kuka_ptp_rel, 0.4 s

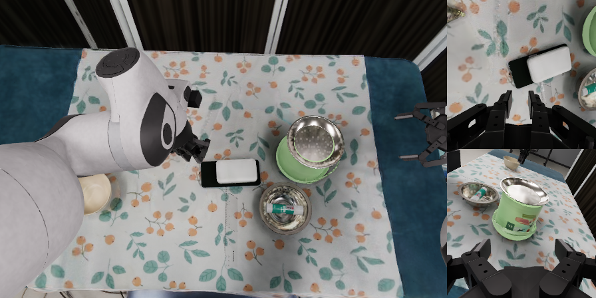R joints -13 49 -30 -85 64 74 148, 568 -424 152, 2 89 -46, 95 13 30, 85. L joints -19 12 3 -129 -25 138 -29, 503 66 139, -8 -26 -96, -20 -94 28, 24. Camera 257 -8 834, 36 0 -93, 4 -100 1

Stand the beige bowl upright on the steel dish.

R: GRIP(85.0)
L: PTP_REL {A1 -0.09, A2 -6.85, A3 4.81, A4 -11.17, A5 21.17, A6 5.93, A7 -12.06}
L: GRIP(28.6)
